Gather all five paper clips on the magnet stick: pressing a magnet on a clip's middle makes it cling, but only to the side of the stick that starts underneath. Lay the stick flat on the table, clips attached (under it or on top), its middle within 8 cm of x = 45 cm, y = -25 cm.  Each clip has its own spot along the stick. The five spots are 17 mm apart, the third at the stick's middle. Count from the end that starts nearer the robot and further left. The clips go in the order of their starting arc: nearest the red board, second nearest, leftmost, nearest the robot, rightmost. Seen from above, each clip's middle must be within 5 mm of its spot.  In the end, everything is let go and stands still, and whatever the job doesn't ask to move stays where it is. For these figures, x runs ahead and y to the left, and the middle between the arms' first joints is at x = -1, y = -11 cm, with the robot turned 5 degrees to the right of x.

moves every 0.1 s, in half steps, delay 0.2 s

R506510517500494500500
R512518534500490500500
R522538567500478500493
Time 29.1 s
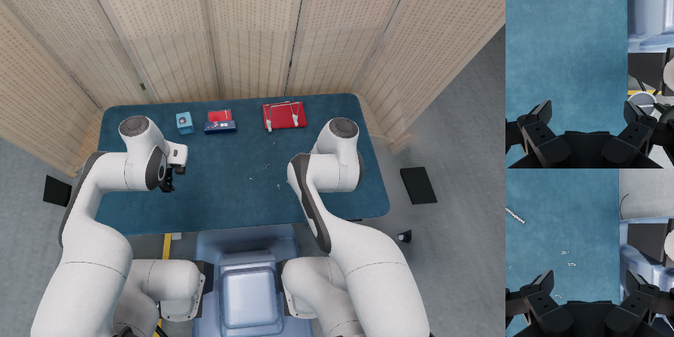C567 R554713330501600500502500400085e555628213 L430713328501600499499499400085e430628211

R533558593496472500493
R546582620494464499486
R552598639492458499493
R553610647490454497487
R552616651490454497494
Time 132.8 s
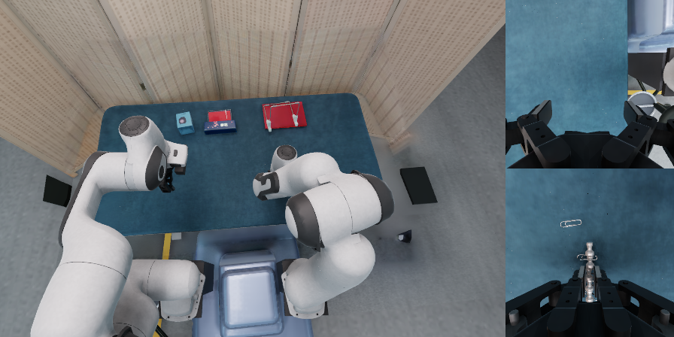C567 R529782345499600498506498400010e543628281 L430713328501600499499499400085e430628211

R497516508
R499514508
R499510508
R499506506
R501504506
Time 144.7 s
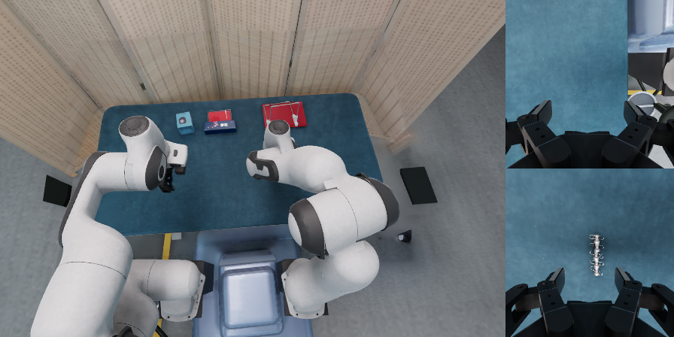C567 R521764363499600501518502402060e545626276 L430713328501600499499499400085e430628211

R504502480
R502500482
R502498484
R501496488
R501496494
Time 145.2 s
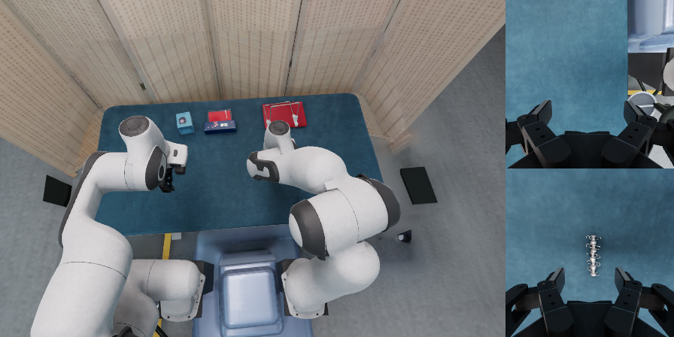C567 R521765361500600500518500402060e545626276 L430713328501600499499499400085e430628211

R500496496
hold
hold
hold
hold
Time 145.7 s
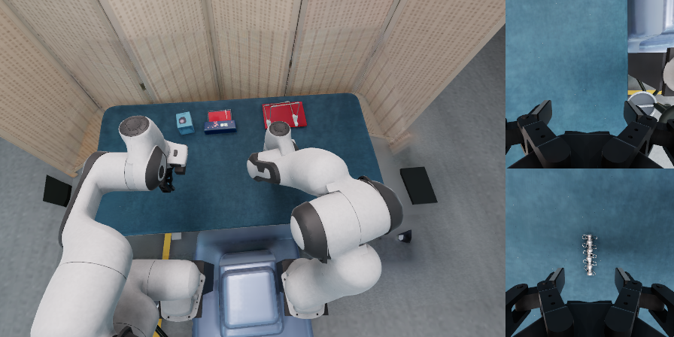C567 R522764360500600500518500402060e545625275 L430713328501600499499499400085e430628211

hold
hold
hold
hold
hold
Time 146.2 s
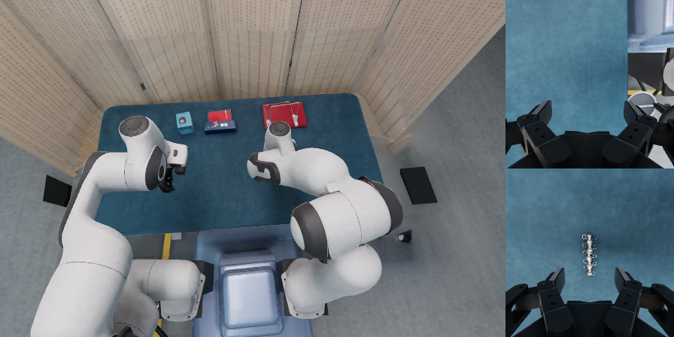C567 R522764360500600500518500402060e545625274 L430713328501600499499499400085e430628211

hold
hold
hold
hold
hold
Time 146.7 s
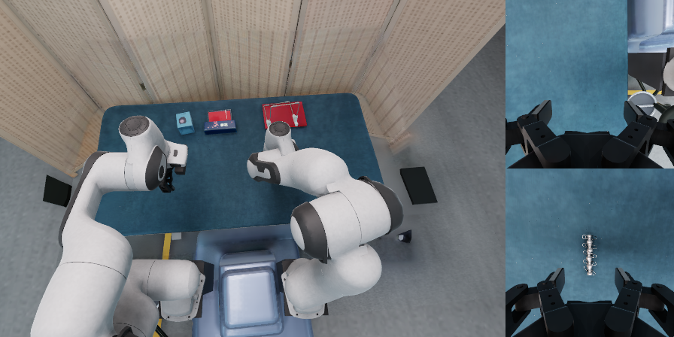C567 R522764360500600500518500402060e545625274 L430713328501600499499499400085e430628211

hold
hold
hold
hold
hold
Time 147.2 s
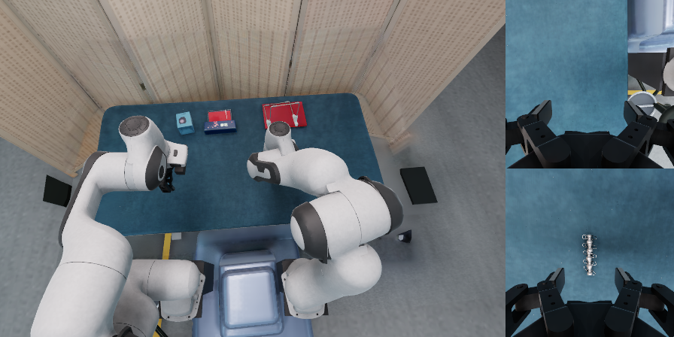C567 R522764360500600500518500402060e545625274 L430713328501600499499499400085e430628211

done
